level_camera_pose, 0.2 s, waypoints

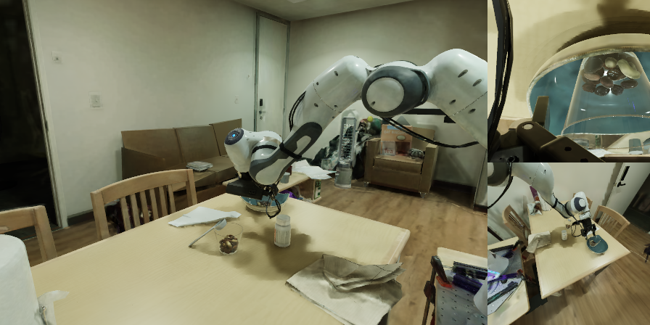R 80 401 1051, 32 78 54, -88 3 48, 88. Camera 469, 0 24 97, 100 -1 0
R520600513532578554412503548088

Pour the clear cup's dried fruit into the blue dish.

R520606517529579554412500547088
